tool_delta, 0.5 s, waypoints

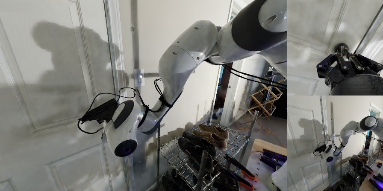R -234 226 513, -51 0 86, 81 -35 48, 25. Camera 476, -1 26 96, 100 4 0

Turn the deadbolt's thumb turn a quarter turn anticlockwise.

R499501499500501500475
